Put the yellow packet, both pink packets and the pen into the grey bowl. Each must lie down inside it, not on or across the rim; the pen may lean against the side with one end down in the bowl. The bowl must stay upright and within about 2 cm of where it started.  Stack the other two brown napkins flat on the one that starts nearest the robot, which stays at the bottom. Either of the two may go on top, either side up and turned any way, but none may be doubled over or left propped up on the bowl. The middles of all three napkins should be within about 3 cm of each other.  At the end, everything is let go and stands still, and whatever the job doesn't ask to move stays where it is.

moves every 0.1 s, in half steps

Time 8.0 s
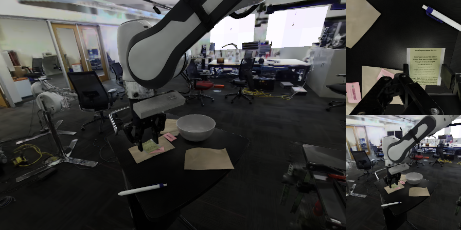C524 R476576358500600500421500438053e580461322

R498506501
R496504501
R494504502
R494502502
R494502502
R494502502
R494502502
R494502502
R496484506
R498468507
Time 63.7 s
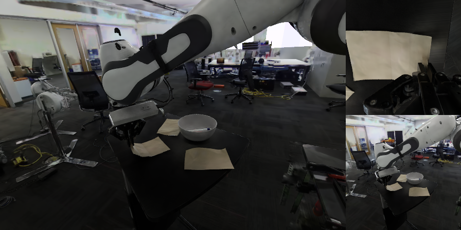C524 R456584375496600508414500448008e567489325

hold
hold
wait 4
R506488498499488498492
R512478498499476498492
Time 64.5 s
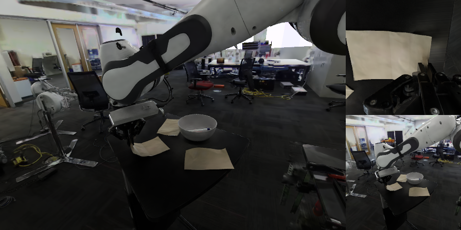C524 R456584375495600508416500446008e567488326

R524456495499454496492
R536436493496438495492
R552412484495418493492
R567394478492404490492
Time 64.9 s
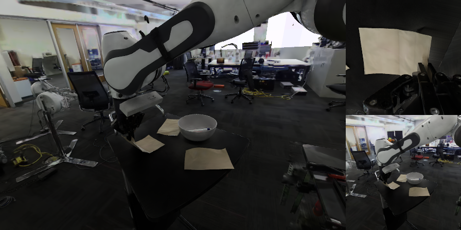C524 R456579377494600508432502426008e568485326

R579386471493394488492
R588384466492388486492
R596396460492386484492
R602408458492386484492
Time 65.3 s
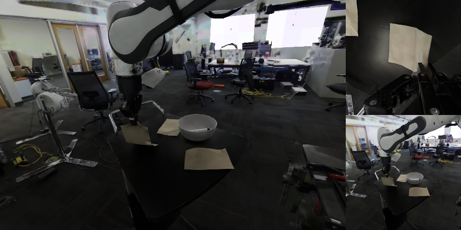C524 R462563377495600504481503402008e575472328

R609426460495384487492
R614440462496384489492
R622456461496384491492
R628468461497384493492
